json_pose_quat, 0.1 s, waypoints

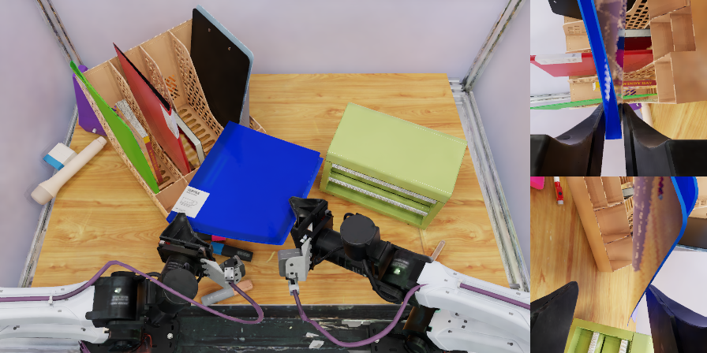R 205 -36 185, 48 82 -31, 45 6 89, 65. L 184 177 204, 95 -26 -20, -22 -5 -97, 15. Camera -167 7 972, 51 1 -86, 2 -100 -1
{"right": {"position": [0.205, -0.036, 0.185], "rotation": [0.048, 0.351, 0.728, 0.587], "gripper": 0.065}, "left": {"position": [0.184, 0.177, 0.204], "rotation": [0.357, -0.501, 0.590, -0.523], "gripper": 0.015}}

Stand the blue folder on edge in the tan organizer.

{"right": {"position": [0.210, -0.026, 0.214], "rotation": [0.050, 0.331, 0.711, 0.618], "gripper": 0.066}, "left": {"position": [0.184, 0.176, 0.204], "rotation": [0.355, -0.501, 0.590, -0.524], "gripper": 0.000}}
